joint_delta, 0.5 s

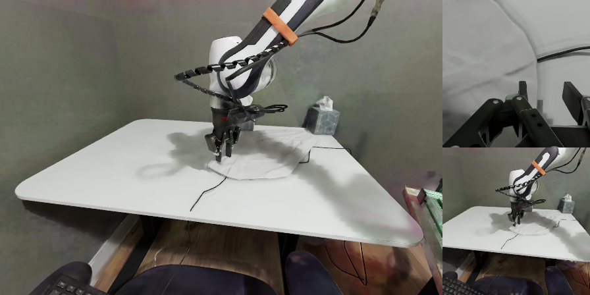R joints -10 34 7 -106 -6 140 13, 641 -39 83, -1 0 -100, 24 97 0, 45. Camera 351 456 390, 47 -77 -43, -85 -52 1

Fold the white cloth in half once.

R497549495559494496487499
